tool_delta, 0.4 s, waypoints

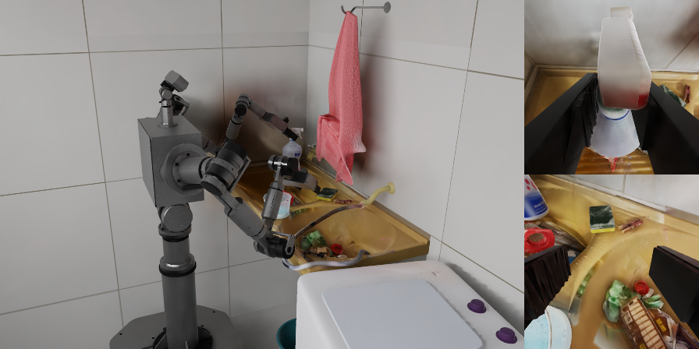R 184 678 1699, 48 58 65, 81 -2 -59, 72. L 142 565 2059, 76 62 20, 34 -11 -94, 26. Camera 795, 0 34 94, 100 0 0

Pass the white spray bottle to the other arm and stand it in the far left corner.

R452541543488472510500 L527419510538508484474
